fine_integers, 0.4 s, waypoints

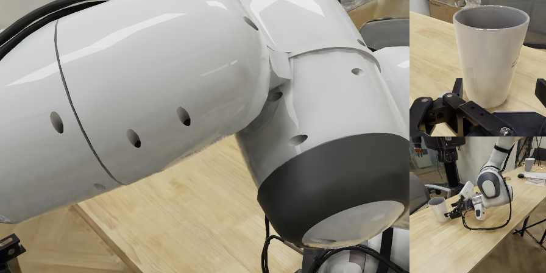R 664 53 60, 74 59 -33, 61 -79 -3, 84. Camera -7 -395 815, 51 61 -60, 77 -64 0
66362,5264,6031,-21615,-7164,-15259,8395

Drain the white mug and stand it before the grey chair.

63696,4293,11792,-21327,-7615,-15420,8439
